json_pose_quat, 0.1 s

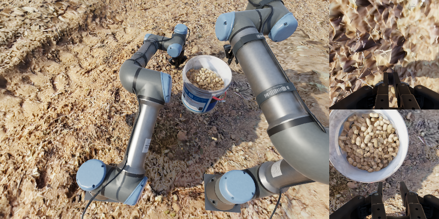R 504 -272 411, 1 0 -100, 18 -98 0, 30. L 811 -35 26, 1 1 -100, 34 -94 0, 11. Camera -125 2 1017, 50 2 -86, 7 -100 2
{"right": {"position": [0.504, -0.272, 0.411], "rotation": [0.001, -0.996, -0.090, -0.004], "gripper": 0.030}, "left": {"position": [0.811, -0.035, 0.026], "rotation": [0.002, -0.985, -0.174, -0.004], "gripper": 0.011}}

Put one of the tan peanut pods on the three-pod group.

{"left": {"position": [0.812, -0.035, 0.029], "rotation": [0.001, -0.985, -0.175, -0.005], "gripper": 0.024}}
